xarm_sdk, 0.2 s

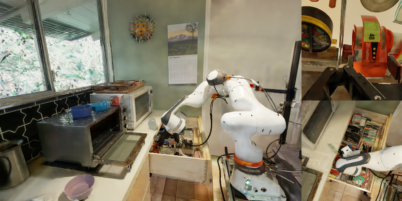R 557 -257 115, 60 13 -79, -21 98 0, 60. Camera 198 756 737, 35 -91 -22, -93 -35 -4
arm.set_servo_cartesian([557.1, -257.0, 114.6, -179.9, 37.9, -167.7])
arm.set_gripper_position(575)

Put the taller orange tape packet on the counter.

arm.set_servo_cartesian([553.6, -256.9, 133.4, -180.1, 37.8, -167.8])
arm.set_gripper_position(193)
